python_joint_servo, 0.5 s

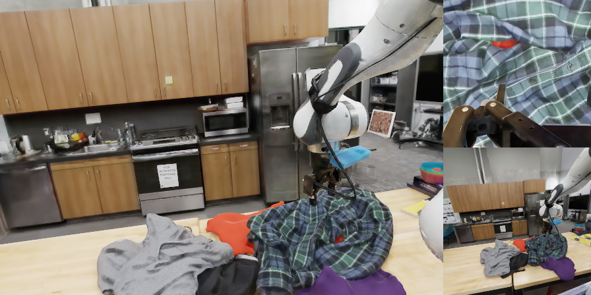R joints 3 -6 -7 -146 -2 142 -23, 451 -31 189, 0 0 -100, -33 94 0, 88. Camera -207 437 594, 94 -23 -26, -27 -96 -9
arm.servo_j([0.046, -0.098, -0.117, -2.541, -0.027, 2.474, -0.396])
arm.gripper.move(0.088)

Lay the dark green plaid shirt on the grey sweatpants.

arm.servo_j([0.045, 0.057, -0.127, -2.487, 0.002, 2.574, -0.428])
